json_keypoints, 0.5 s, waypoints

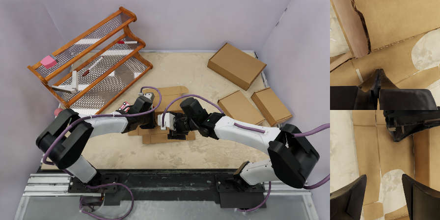R 221 -22 81, 16 71 -69, 97 3 26, 60. L 274 56 19, 47 -40 -79, -15 -92 37, 0. Camera -114 13 861, 48 -1 -88, 0 -100 1
{"right": {"points": [201.7, -106.7, 163.6, 182.7, -22.6, 71.1, 259.8, -20.5, 91.5]}, "left": {"points": [217.3, 103.2, 114.0, 272.1, 46.6, 23.0, 275.1, 64.9, 15.6]}}

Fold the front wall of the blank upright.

{"right": {"points": [197.0, -107.1, 145.2, 167.9, -25.4, 53.2, 246.2, -19.1, 68.9]}, "left": {"points": [216.3, 104.6, 112.7, 269.3, 49.3, 19.8, 272.3, 67.8, 12.7]}}
